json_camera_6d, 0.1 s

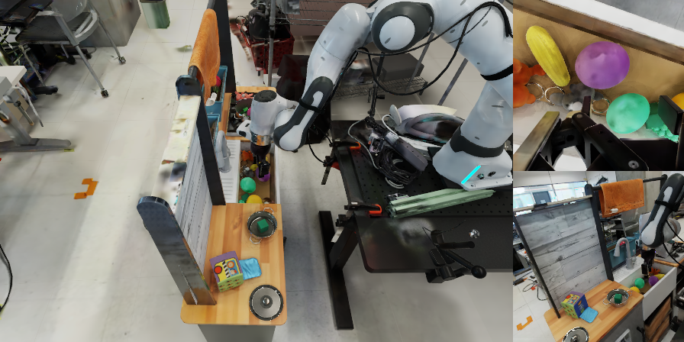R 9 -6 1175, -5 66 75, 29 73 -62, 72. Camera 895, 1 -64 -77
{"arm": {"position": [0.009, -0.006, 1.175], "rotation": [0.956, -0.188, 0.225, 0.289, 0.730, -0.619], "gripper": 0.072}}

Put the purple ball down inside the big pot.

{"arm": {"position": [0.019, -0.016, 1.182], "rotation": [0.949, -0.221, 0.223, 0.313, 0.730, -0.608], "gripper": 0.072}}
